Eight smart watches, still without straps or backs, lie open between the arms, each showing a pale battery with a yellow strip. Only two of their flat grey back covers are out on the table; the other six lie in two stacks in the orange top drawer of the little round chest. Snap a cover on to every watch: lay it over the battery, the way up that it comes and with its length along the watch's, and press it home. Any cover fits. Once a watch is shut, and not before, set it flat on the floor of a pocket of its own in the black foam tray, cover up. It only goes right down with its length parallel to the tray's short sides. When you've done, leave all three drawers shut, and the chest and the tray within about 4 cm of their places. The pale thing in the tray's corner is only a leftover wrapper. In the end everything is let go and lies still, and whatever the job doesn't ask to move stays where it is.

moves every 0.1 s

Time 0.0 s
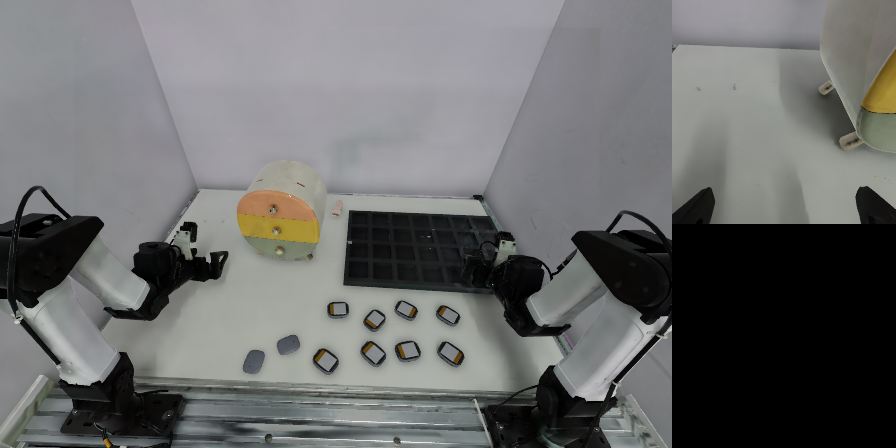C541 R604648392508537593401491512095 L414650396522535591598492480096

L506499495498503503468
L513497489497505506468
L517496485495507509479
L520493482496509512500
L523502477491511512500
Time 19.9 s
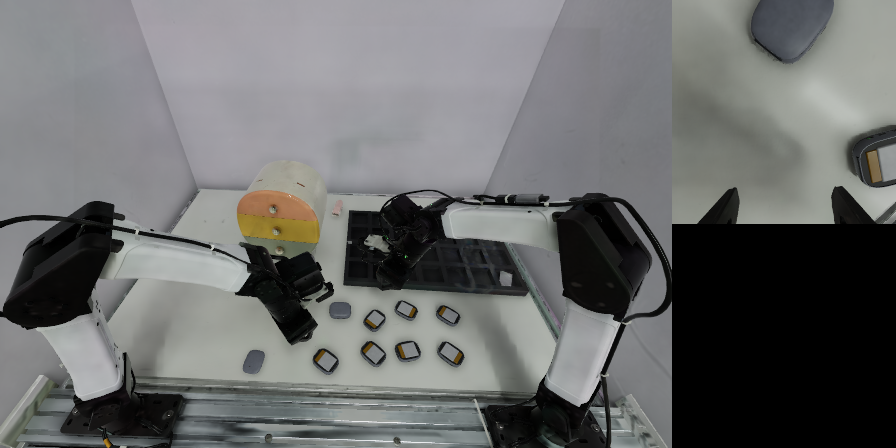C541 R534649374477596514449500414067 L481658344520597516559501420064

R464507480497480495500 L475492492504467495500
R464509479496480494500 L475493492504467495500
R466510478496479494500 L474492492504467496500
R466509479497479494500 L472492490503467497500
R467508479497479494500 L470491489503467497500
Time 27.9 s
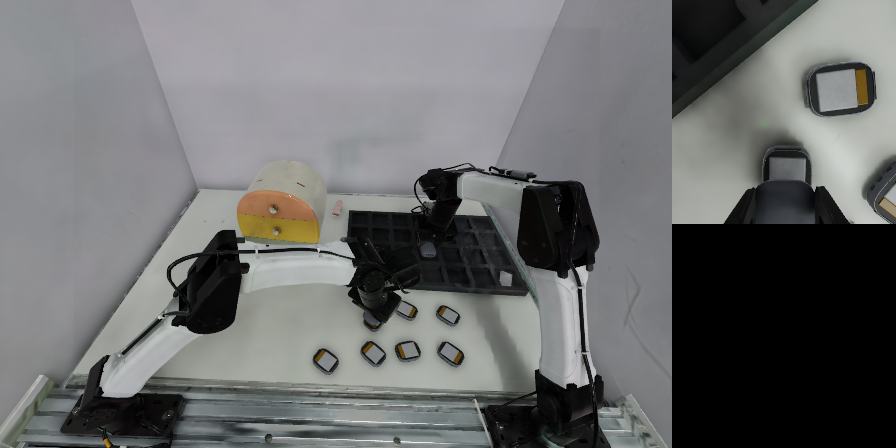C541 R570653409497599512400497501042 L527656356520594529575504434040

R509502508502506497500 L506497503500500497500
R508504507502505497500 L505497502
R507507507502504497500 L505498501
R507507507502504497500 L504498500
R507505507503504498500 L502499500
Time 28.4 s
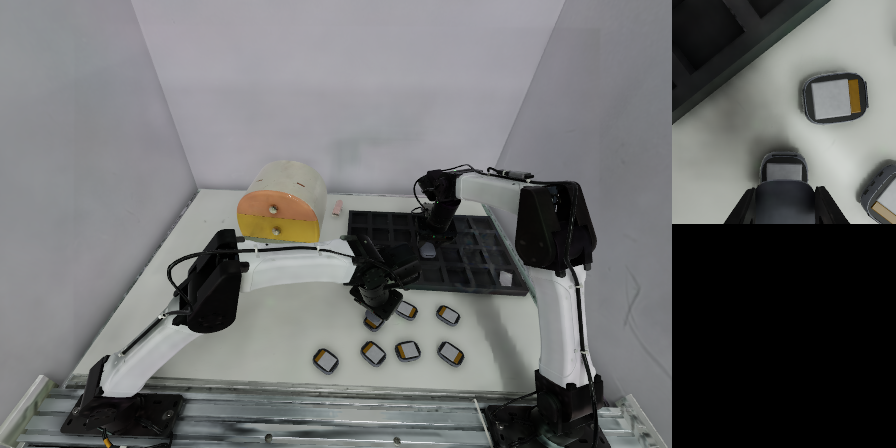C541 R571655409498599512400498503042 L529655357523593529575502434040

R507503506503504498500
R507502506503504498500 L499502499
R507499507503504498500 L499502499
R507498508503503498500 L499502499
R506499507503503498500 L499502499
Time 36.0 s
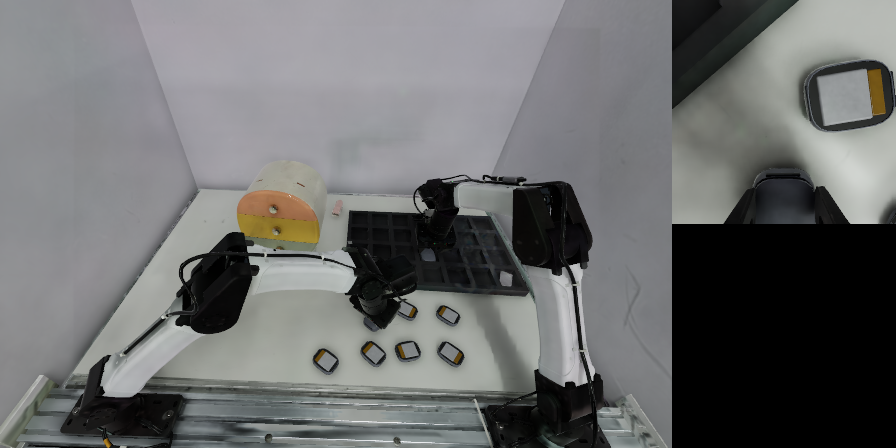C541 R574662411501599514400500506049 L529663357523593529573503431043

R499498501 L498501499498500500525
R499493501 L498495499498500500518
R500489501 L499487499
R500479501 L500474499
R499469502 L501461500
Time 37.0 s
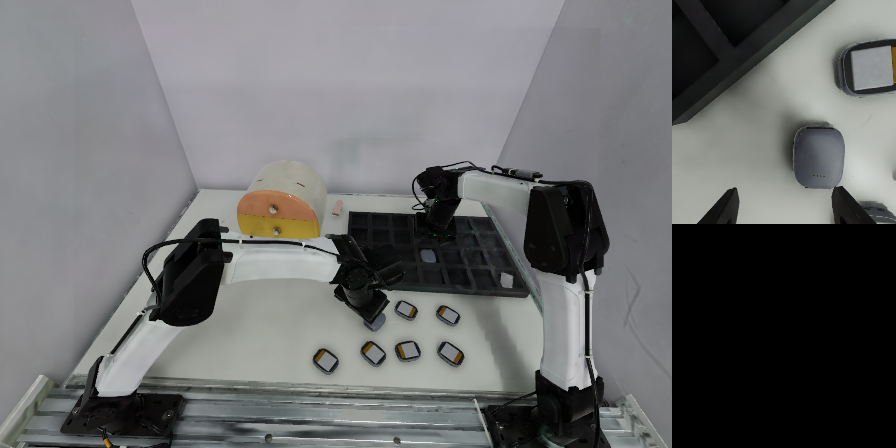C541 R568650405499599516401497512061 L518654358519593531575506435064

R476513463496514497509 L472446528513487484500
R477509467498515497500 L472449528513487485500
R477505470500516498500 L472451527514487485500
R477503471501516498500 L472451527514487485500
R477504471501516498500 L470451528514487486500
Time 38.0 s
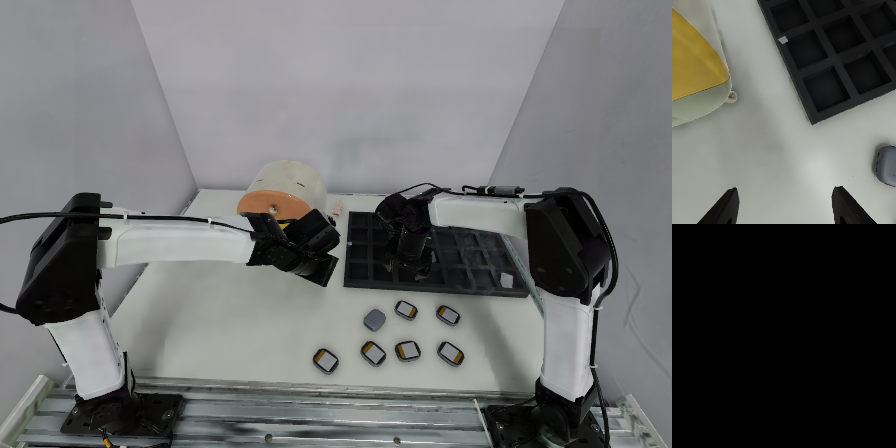C541 R547652380503599512408498539066 L490633371523578559590507457064

R480507469501517497500 L466454526515487489482
R481507468500516496500 L464455526515487489482
R482508468500516496500 L463456525515487490488
R482507467500516496500 L463456525516487491500
R483507467500516495500 L463456526516488492500
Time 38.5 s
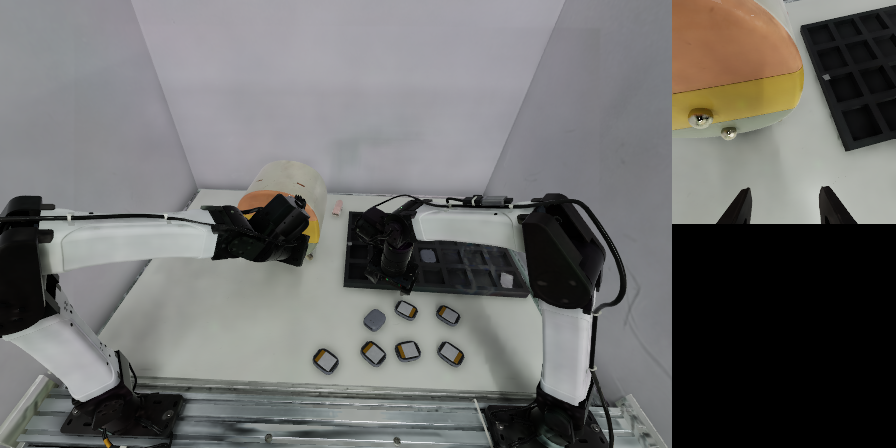C541 R537653370503599512414496551066 L477624378519568571595505470047

R483507466499516495500 L463457526516488492500
R484510467499516495500 L463460530516489493500
R484513470499516495500 L465462532516489494500
R485516474500515495500 L469465531516491495500
R490516481500512495500 L478470524513493495500
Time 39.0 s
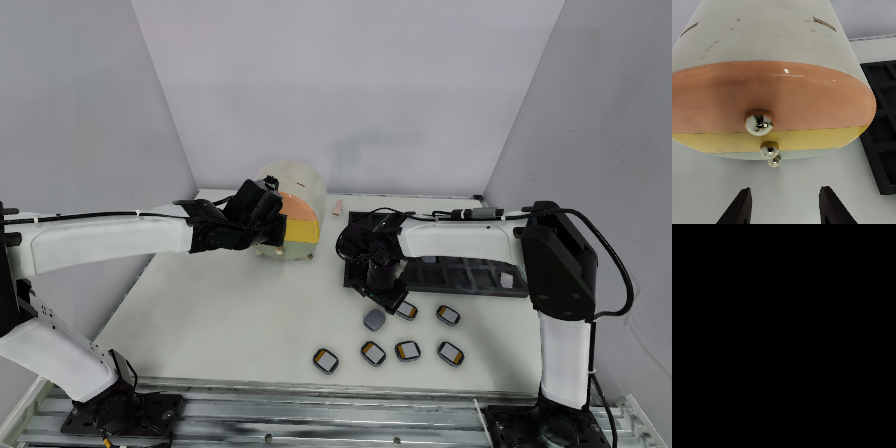C541 R529653358503599511423496563066 L464616388510557581599505484047

R496523489499509494500 L489479521510496496500
R501526496499506494500 L497483520508498495500
R504529499499504493500 L500488521507499496500
R504528499500502494500 L501493521505500496500
R504528498500501494500 L503496518504500497500
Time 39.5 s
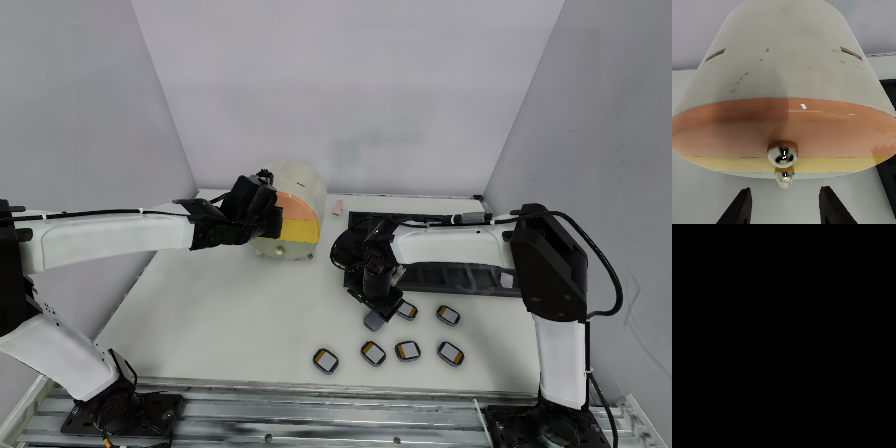C541 R527656355505599510427497568066 L460615395507552585599505488047

R505525498500501494500 L504493514503501496500
R504524499500501494500 L506492512503502496500
R504525499500501494500 L506491512503502496500
R505526498499500494500 L506491514504502496500
R506527497499500493500 L506491514504502495500
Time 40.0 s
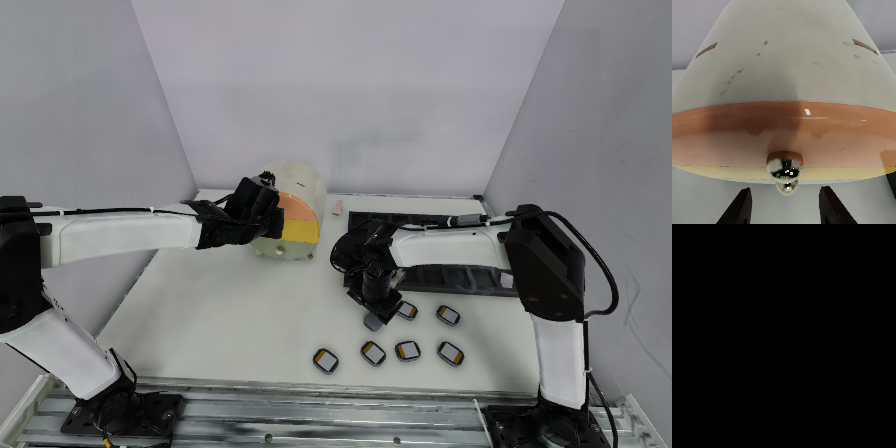C541 R527659355504599510427496569066 L460618397507553585599507488047

R506525497499500493500 L506488512504501495500
R505522498499500494500 L506486510504501495500
R506520498500500494500 L506486508503501495500
R506519497500500494500 L506485507504502495500
R507519497499500493500 L506484507504502495500
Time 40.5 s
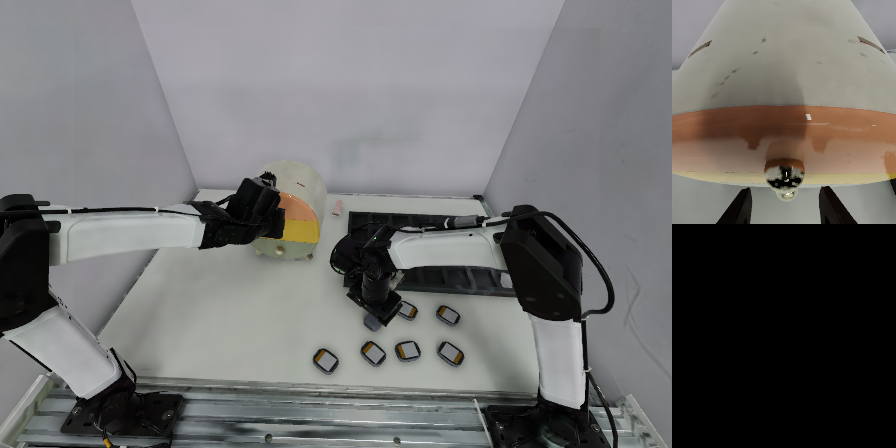C541 R527660355505599510427496569066 L461619398507552585599506488047

R506518497499500493500 L505483507504501495500
R505516498500500494500 L504485506503501495500
R503509498500500496500 L504486505503501496500
R501502499 L504488503502501497500
L502492501
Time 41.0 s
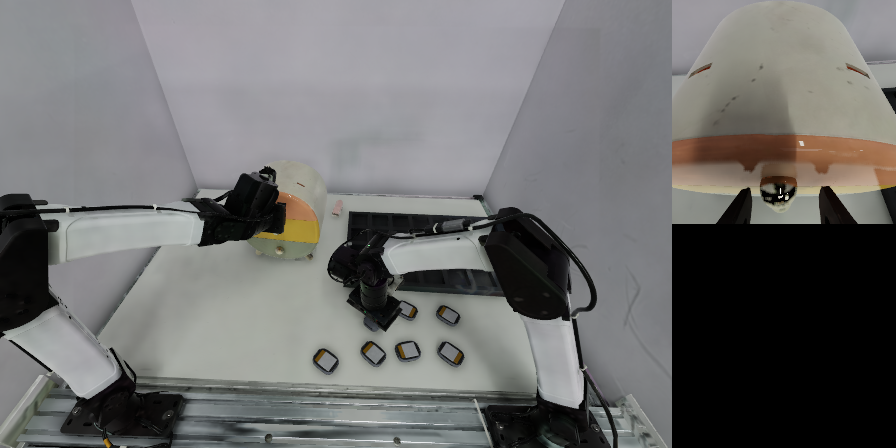C541 R528665355510599510427500568066 L462616400510550586599503487047

L501496500
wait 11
L497500500
L496499501
R500499500500500500470 L496499501500500500470
R500499500500500500470 L496500501500500500470
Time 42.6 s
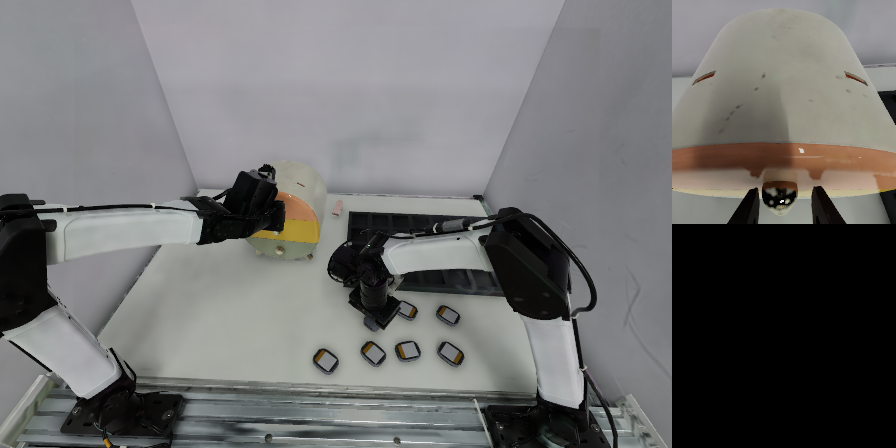C541 R529664355510599510427501569050 L462615401510549586599502487030

R500499500500500500480 L498501500500500500480
R498500501501500501493 L500501499500501500495
R498500501501500501493 L500501499500501500495
R498500501501500501493 L500501499500501500495
R499499501 L500502495500501500504
L500503491
R500492500 L499503481
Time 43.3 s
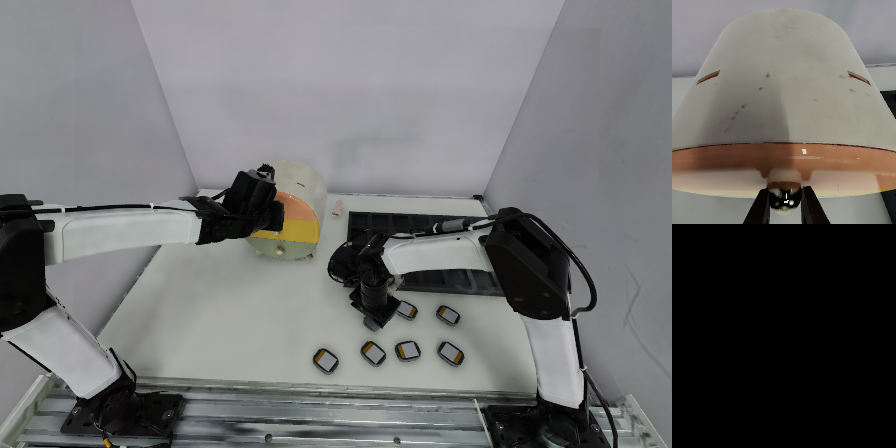C541 R529664355510599510427501569043 L461615400510550586599502487023

R500486500 L498504473
R505476511500496500490 L495504468
R509466521501492501490 L495504467
R513460529501489501490 L496503469
R520462538501486501490 L496503469
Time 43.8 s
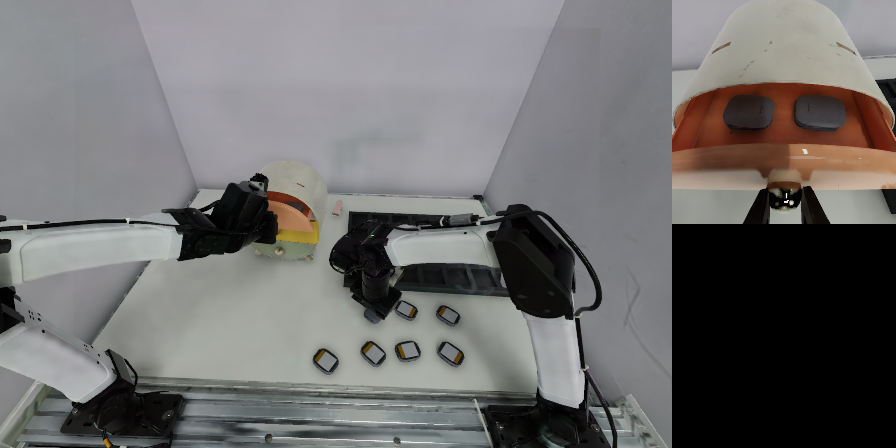C541 R529660358509599510424500565043 L459615391511550586599502486023

R525469542501483500490 L496503468
R526476542500481499490 L496503468
R526482542500480498490 L496503468
R524485544501479499490 L496503468500498500500
R523489545501479499490 L496503469
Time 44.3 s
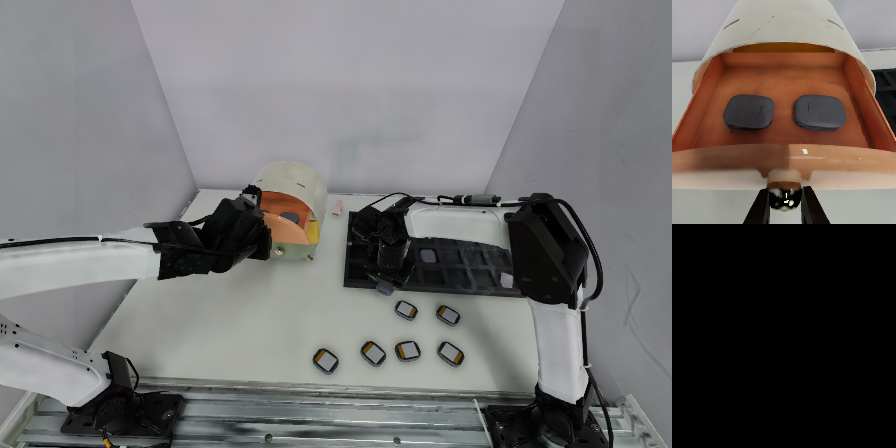C541 R537653373507599512415499552043 L458615379511550586599502486023

R524494545500479499490 L496503471
R522497546500479499490 L496503474
R522501545499479499490 L497503477
R521501544499479499490 L497503481
R520498545499479500490 L498503484
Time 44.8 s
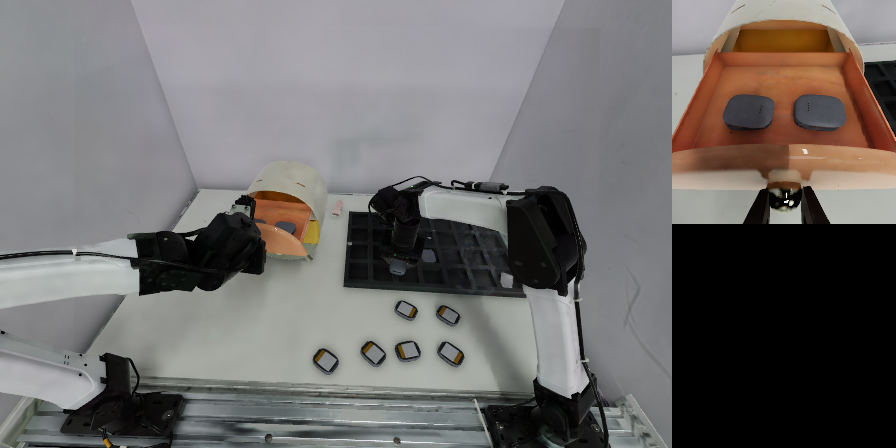C541 R546652389506599514406501535043 L457615370511550586599502486023

R519495544499479501490 L498503487
R513496531499484501490 L498503491
R513500525498485500490 L499503494
R512503520497486500490 L499503497
R511504522497487500490 L499503498
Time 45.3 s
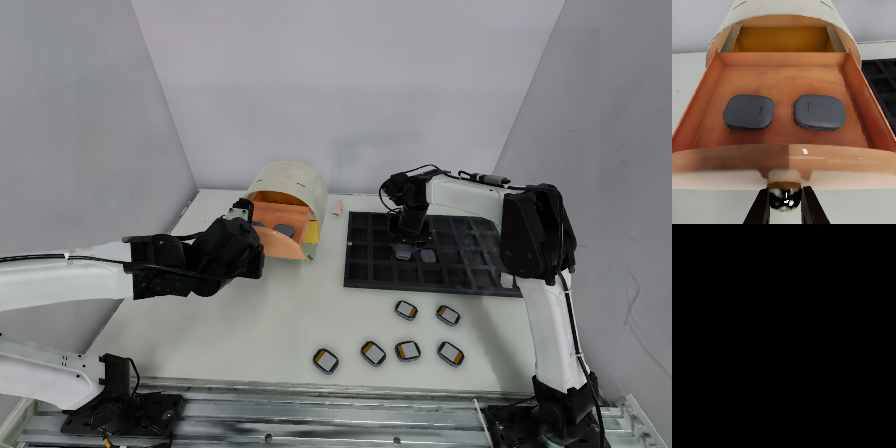C541 R551651402503599516402500518043 L457614367511550586599502486023

R512504521498489501490 L499503498
R513503518498491501490 L499503498
R510502515498492501490 L499503499
R506501513499493501490 L499502500
R504504509499495501490 L499502500501499500524
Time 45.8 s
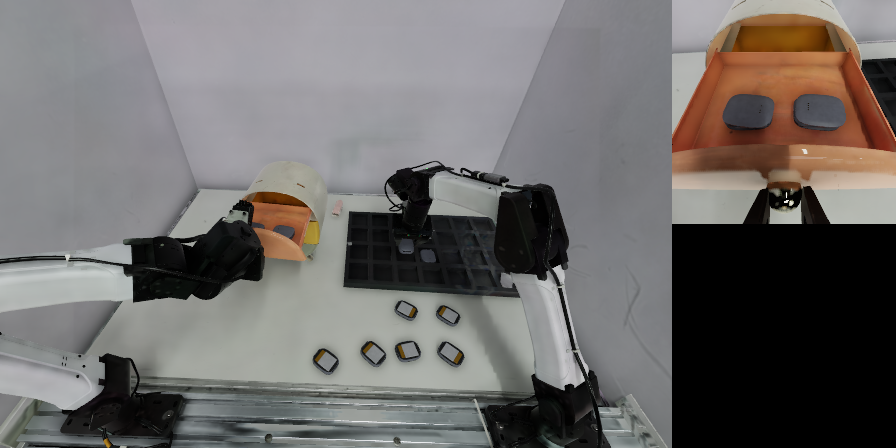C541 R555652408502599516400501509043 L457615366511550586599502486025

R503508505498496501490 L499501501500499501524
R503510505498498501490 L499502501500499501518
R503513505 L498504501
R503510505 L499504500
R503507505 L499504500
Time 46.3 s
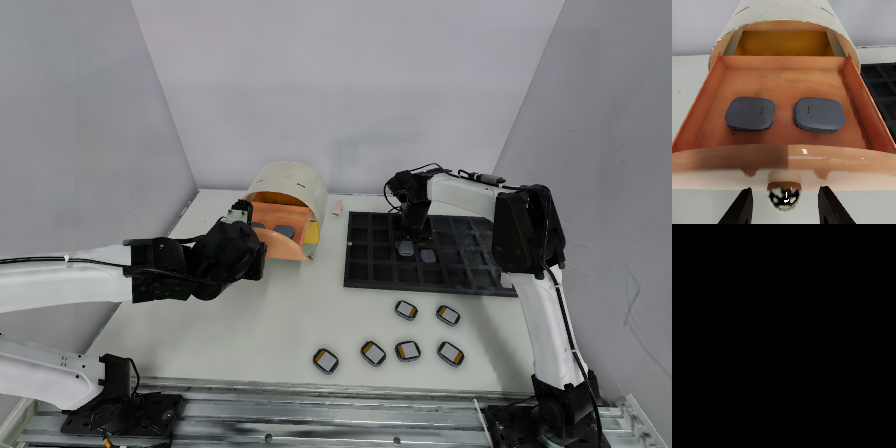C541 R555654408503599514400502507043 L457614366510548587599502487045

R503505506 L500504500
R503505505 L500504500
R503505505 L500504500
R503505505 L500503499
R503505505
R502505503
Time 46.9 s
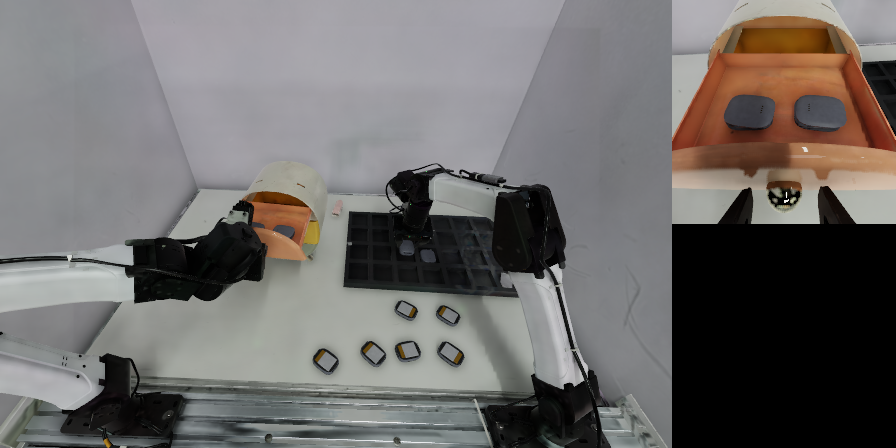C541 R556654409502599514400501507043 L457615366510549587599503487045

R500503501
R498500500
R498499500
hold
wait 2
R499502498 L499492491
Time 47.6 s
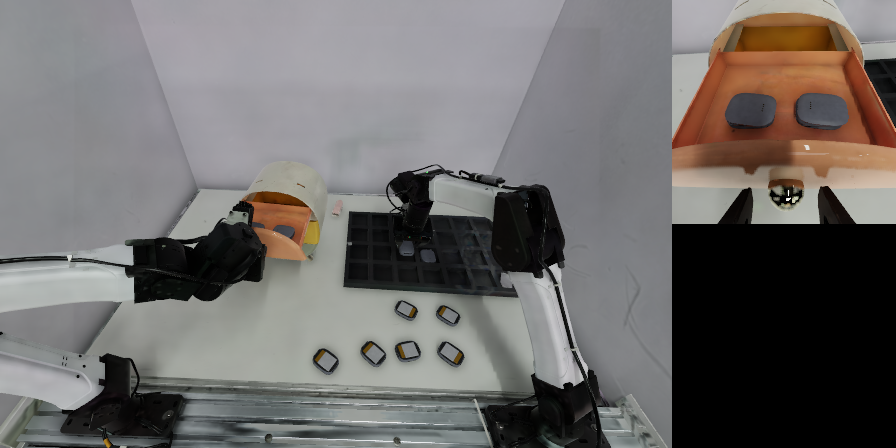C541 R556655410501599514400500506043 L456615366509550586599504487045

R500506497 L498485481
R500508497 L499470478499506499512
R500508498 L499453482499511498512
R499504501 L497451490500511497508
R499504502 L500455493498517499500
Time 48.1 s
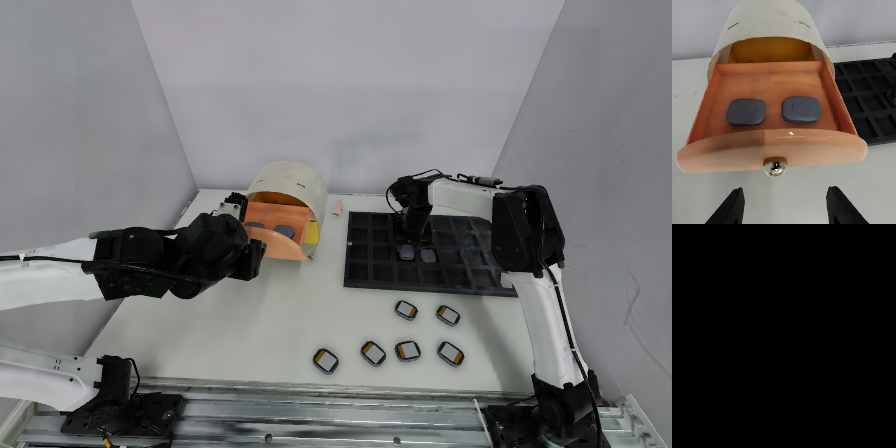C541 R556658409501599513400500506043 L457605360518550585598501478057

R500504502 L502465493496522503500
R500505501 L506469498495527505500
R500506501 L509468501495531504500
R500506500 L512472508496534503500
R501506500 L516478512496536503500
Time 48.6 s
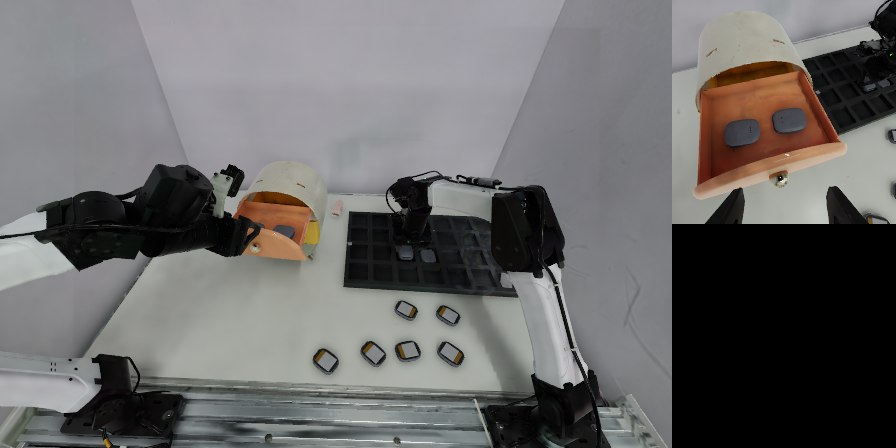C541 R556659409501599514400500506043 L456595364535557575590501457057

R501505499 L520484517496537503500
R501504499 L524489520497539503500
R500503499 L524492521497540502500
R500503498 L523491521499540501500
R501503498 L521491518500540500500
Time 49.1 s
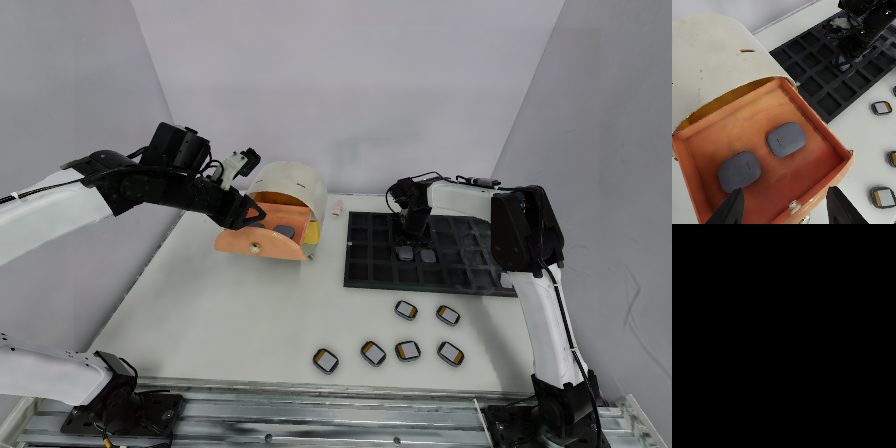C541 R556660410501599514400500506043 L459595376551565556574501433057

R501502499 L520491515501540500500
L515494511501539500500
L512495508500539500500
L507498504500538500500
L503500501500538501500
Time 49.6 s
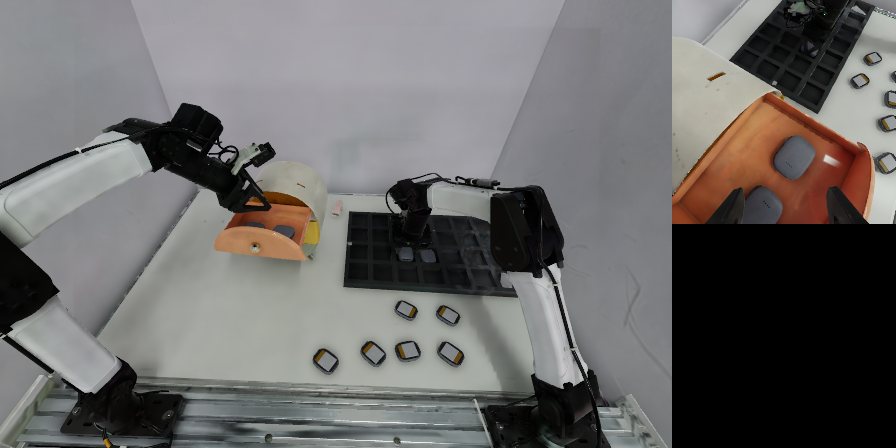C541 R556661409501599514400500506043 L462598388565570529542500409057

L499504497500537502500
L497506494499536502500
L499512491499535502500
L502518489499534503500
L514523485499529505500
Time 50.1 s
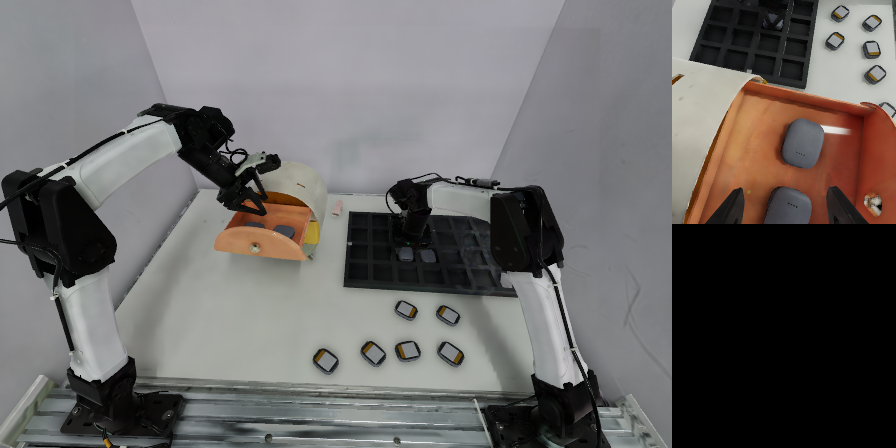C541 R556661409501599514400500506043 L461604391564576507511500401057

L522522483499523506500
L527518483500518507500
L524510486501513505500
L518507491502509505500
L513507495502506504500
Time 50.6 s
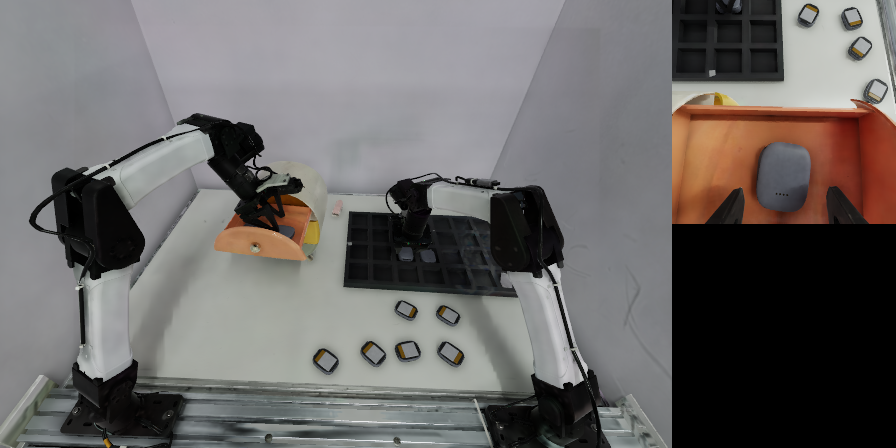C541 R556661409501599514400500506043 L470614387555583493489498401057

L511506497502505503500
L511505498501505503500
L510502497501504501500
L510500497501503499500
L508500496500503498500
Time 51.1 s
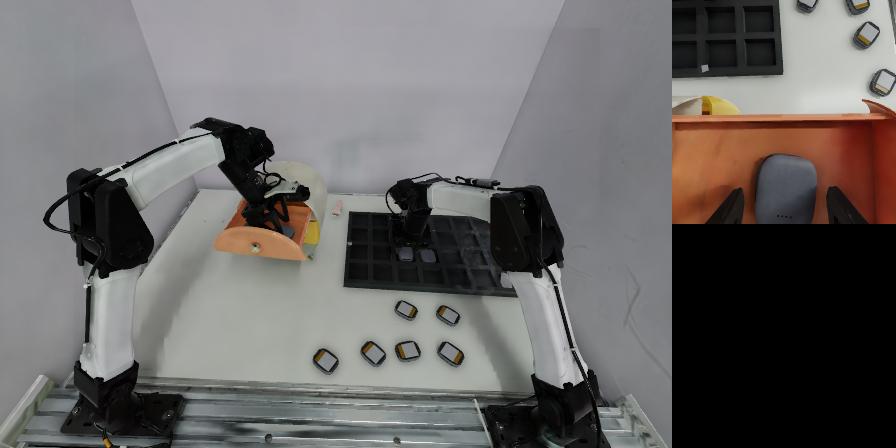C541 R556661409501599514400500506043 L472618387550586492487499401057

R500500500500500500504 L508500497500502497500
L508500497500502497500
R500500500500500500490 L507501497499502497500
L506501496499501498500
L506502496498501498500
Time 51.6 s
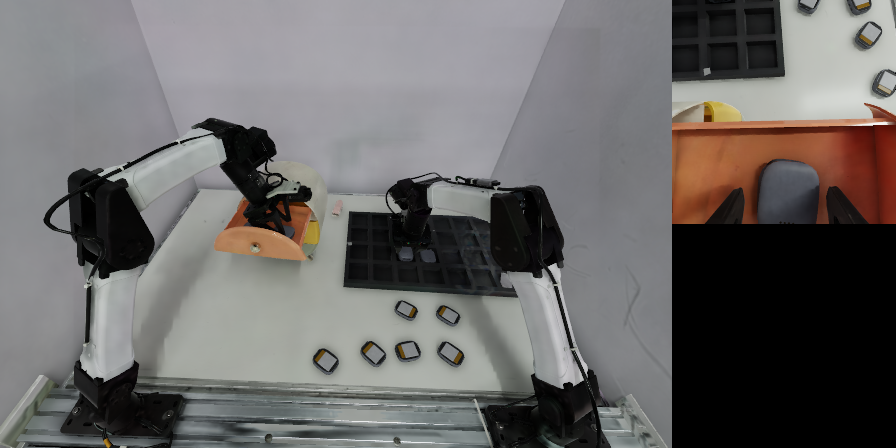C541 R556661409501599514400500506043 L473618387550586493486500401057

R500500500500500500504 L507503496498501498500
L508504495498501497500
R500500500500500500490 L507504496498501497500
L506503496498501497500
L505500496498501497500
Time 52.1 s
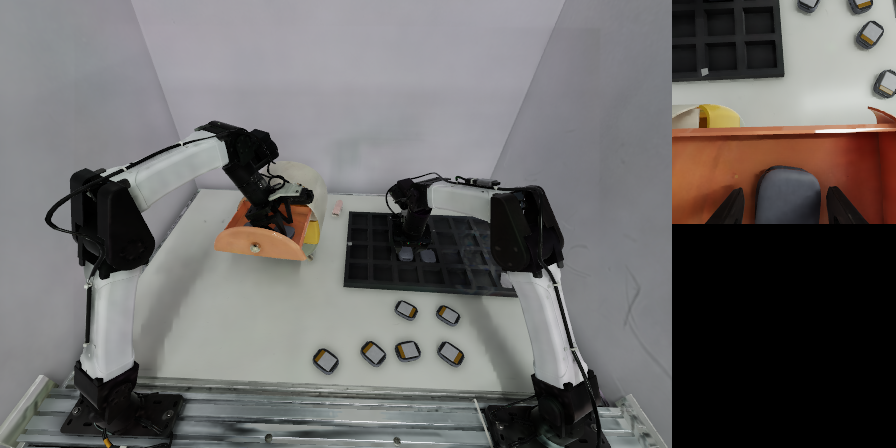C541 R556661409501599514400500506043 L474619387550586493486500401057

R500500500500500500504 L505499496498501497500
L504499496498501497500
R500500500500500500490 L504499496498501497500
L504499496498501497500
L504498497499501498500
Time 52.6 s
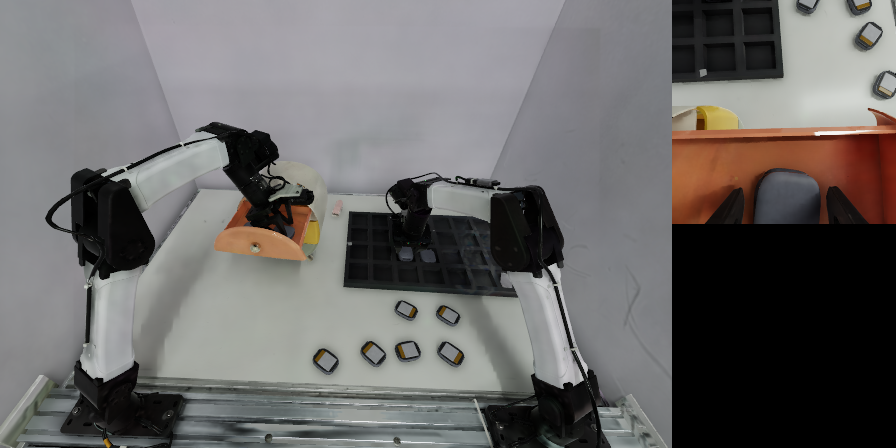C541 R556661409501599514400500506043 L474619386550586492486499401057

R500500500500500500504 L503497497
L502498498
R500500500500500500490 L501498499
hold
hold
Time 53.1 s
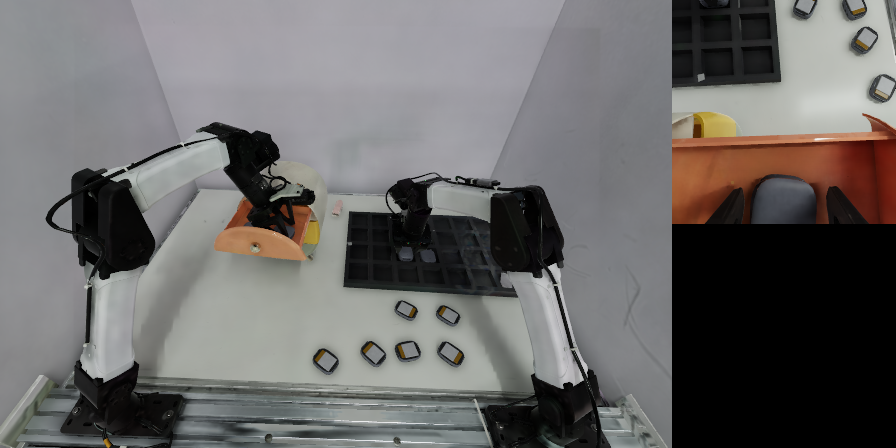C541 R556661409501599514400500506043 L475619386551585491485499401057

R500500500500500500504
hold
R500500500500500500490
hold
R500500500500500500504
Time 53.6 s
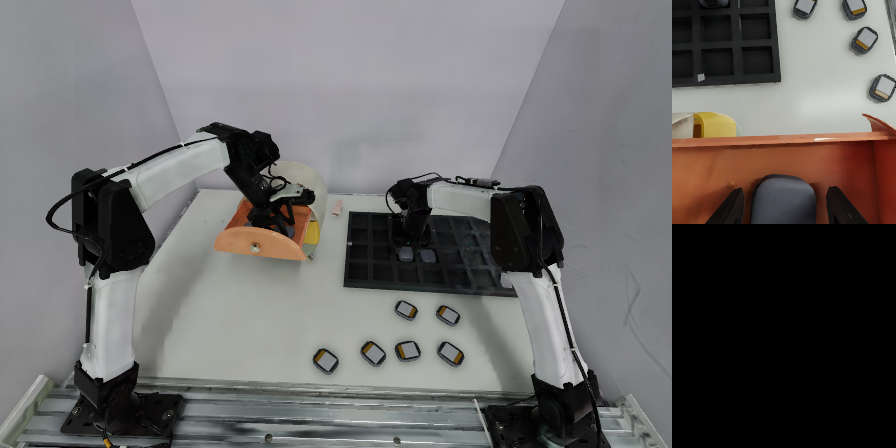C541 R556661409501599514400500506043 L475619386551585491485499401057

hold
R500500500500500500490
hold
R500500500500500500504
R500502500 L499499500500500500478
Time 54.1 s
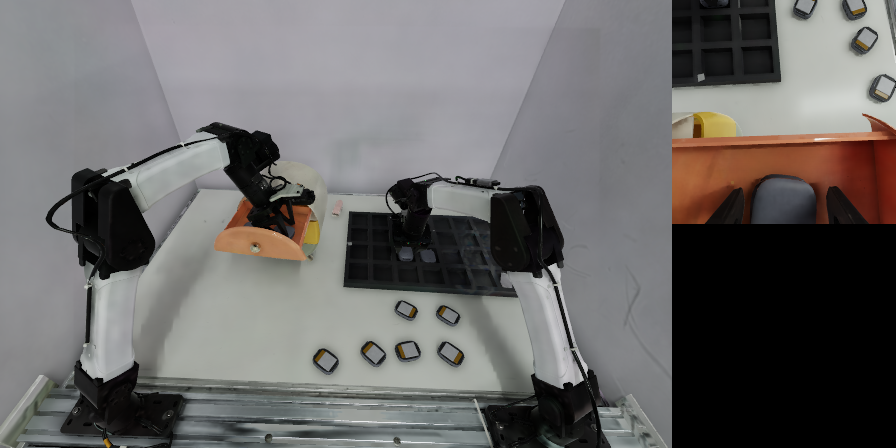C541 R556661409501599514400500506043 L475619386551585491485499401054

R500503500500500500490 L499499500500500500478
R500503500500500500514 L499499501500500500486
R500503500500500500505 L499499500500500500495
R500503500 L500499500500500500495
R500503500500500500495 L500499500500500500495
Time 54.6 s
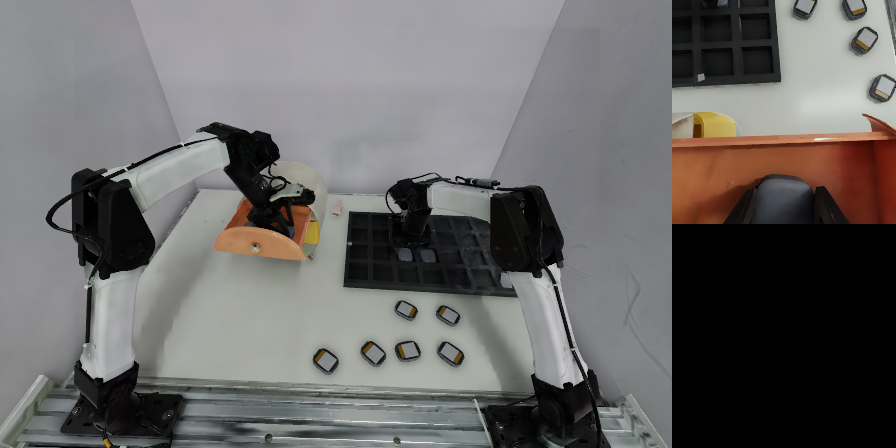C541 R556661409501599514400500506048 L475619386551585491485499401041

R500503499 L500499500500500500505
R501503499
R501503498
R501502498
R501502497
R501498497
R501493498 L500498501
R501482498 L501492501
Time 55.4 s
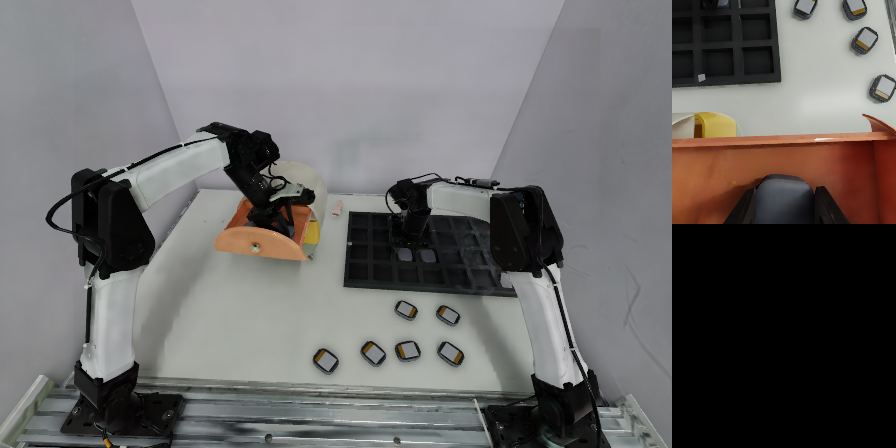C541 R556661409501599514400500506048 L475619386552585492485499401041

R501472498 L501487501
R499469490500494500500 L501478501499497495500
R497471482500488501500 L500475501497494492500
R497479471500483500519 L500473501495491489500
R494479467501479501519 L500465503496489487500
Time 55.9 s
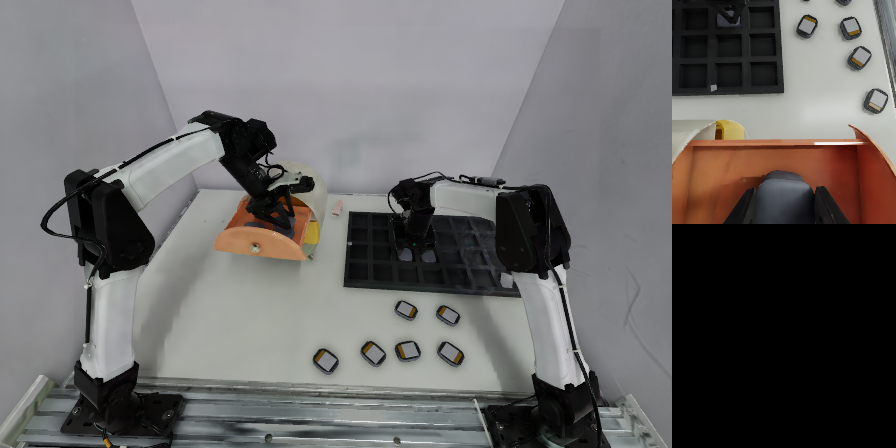C541 R558659404503599510400503499060 L476611386557582493489499401041

R488479471503478503512 L511463495498493489500
R484481478505478505500 L524463486500499493500
R484483484505481505500 L531468479501504496500
R485484485505482505500 L535482470499507498500
R485484485505482505500 L533503467496507502500
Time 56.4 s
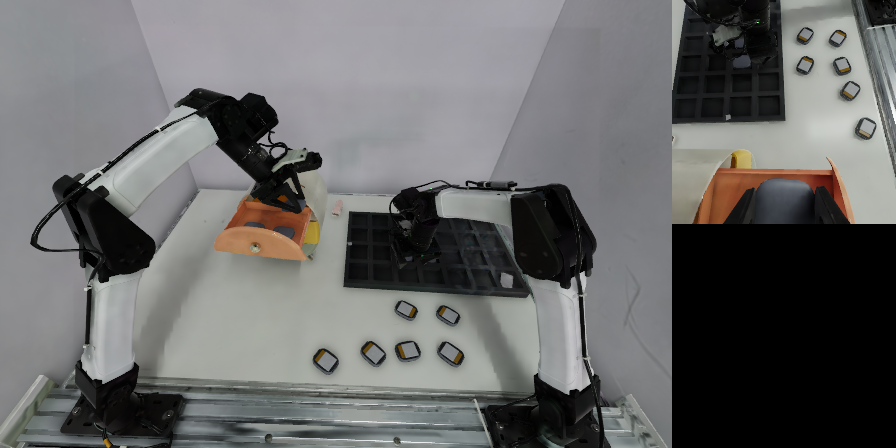C541 R556659394501600510402503479066 L485596381564577496488505401041

R485483483504482506500 L529518469494506504500
R485483483504482506500 L526522469495506505500
R485483483504482506500 L523525467496506505500
R485484483504482505500 L520523469499505504500
R485485482504482505500 L517520469502505503500
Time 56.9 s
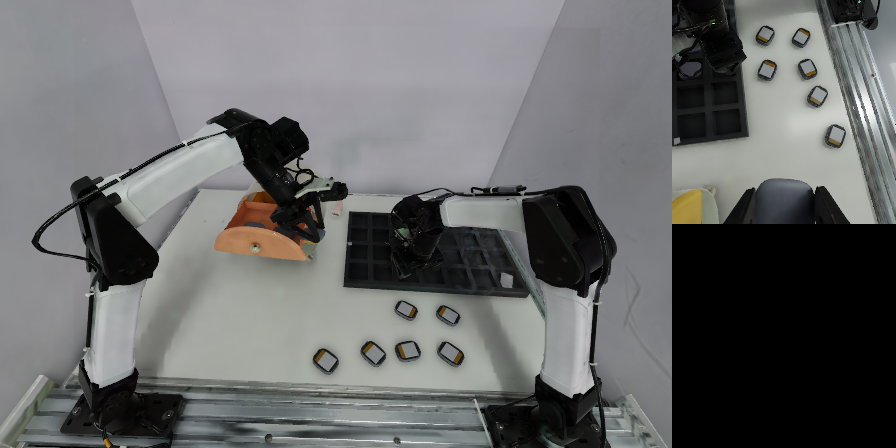C541 R555659387499600509407502464066 L494604367559579483478495403041

R485486482504481505500 L515515469505505501500
R486487482504482505500 L514514471506505499500
R486487481504482506500 L513519472506505499500
R485487481503482506500 L512524473505505499500
R485487482503482506500 L512526476505505499500
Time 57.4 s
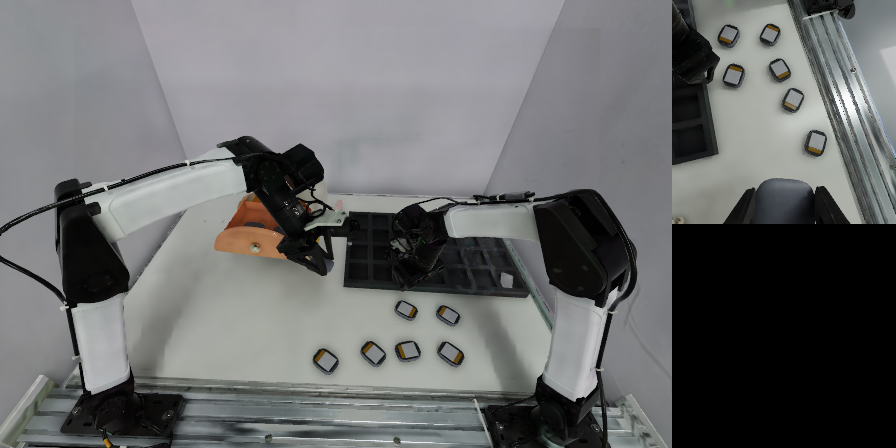C541 R553660378496600509416502446066 L499612350554581477468494406041

R485486482503482506500 L511530477505505499500
R486487481503482505500 L511531479505506498500
R486486480503482505500 L510532480505506497500
R486485480503482505500 L509534482505506497500
R486485479503482506500 L507536483505507496500
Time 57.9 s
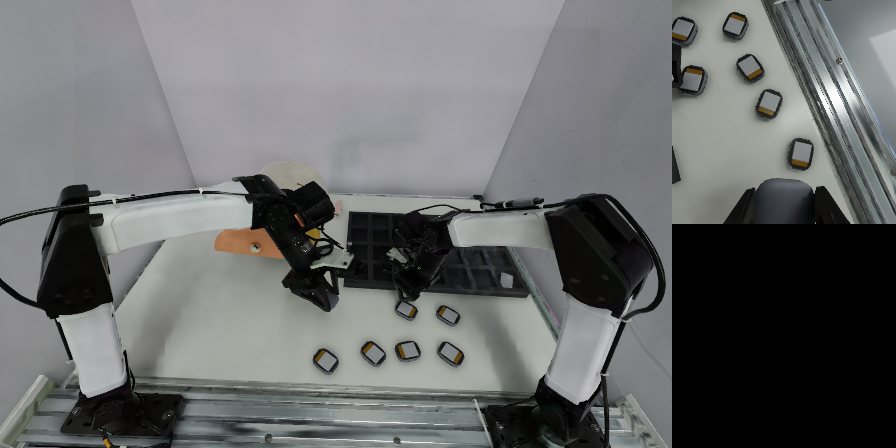C541 R551660371494600508427501432066 L502625339550581471459494409041

R487485480502482506500 L506536484505507496500
R486489480502482506500 L505537484505507495500
R486493480502482505500 L505537484505508495500
R487496479501483505500 L505536483505509494500
R488499485501487505500 L505533486505509494500
